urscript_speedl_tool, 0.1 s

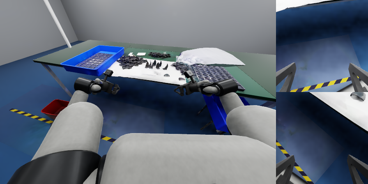R 305 396 437, -37 67 65, 87 1 49, 89. L -178 401 453, 33 67 67, 90 0 -44, 89. Base. Camera 497, 0 70 71, 100 0 0

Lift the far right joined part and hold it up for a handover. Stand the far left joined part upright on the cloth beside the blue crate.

speedl(in_tool([0.056, -0.016, -0.045, 0.07, 0.02, 0.02]), a=5) # right
rq_move(3) # right
speedl(in_tool([0.055, 0.031, -0.044, -0.12, 0.02, -0.05]), a=5) # left
rq_move(3) # left
set_base([0.000, 0.000, 0.00])
